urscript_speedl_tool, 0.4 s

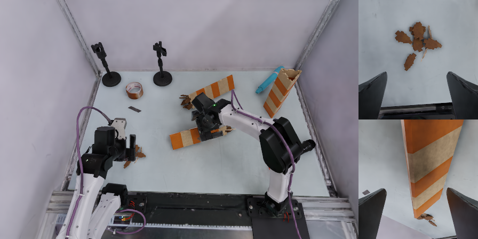R 46 877 503, -10 94 32, 27 33 -91, 85. L -259 819 373, 7 75 66, 100 0 -10, 81. Camera 963, -4 85 53, 100 4 0

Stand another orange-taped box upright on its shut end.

speedl(in_tool([0.005, 0.044, 0.081, -0.03, 0.02, 0.01]), a=5) # right
rq_move(0) # right
speedl(in_tool([0.000, 0.000, 0.000, 0.00, 0.00, 0.00]), a=5) # left
rq_move(12) # left
